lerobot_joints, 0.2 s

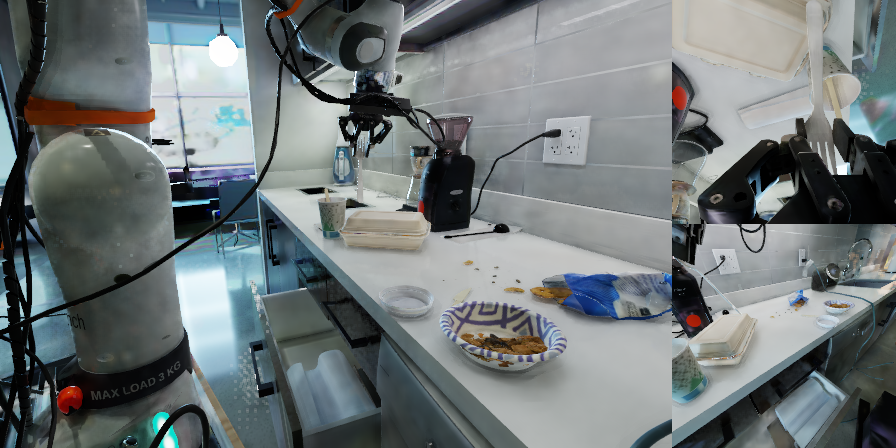R joints -1 3 21 -112 27 130 -55, 583 283 255, 16 45 -88, -86 50 10, 26. Camera -13 -449 290, 55 80 -24, 82 -58 -4
{"j1.pos": -0.9, "j2.pos": 3.3, "j3.pos": 20.7, "j4.pos": -111.9, "j5.pos": 27.4, "j6.pos": 130.5, "j7.pos": -54.8, "grip.pos": 32}

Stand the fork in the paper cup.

{"j1.pos": 0.3, "j2.pos": 1.5, "j3.pos": 22.4, "j4.pos": -113.3, "j5.pos": 34.5, "j6.pos": 133.9, "j7.pos": -60.8, "grip.pos": 0}
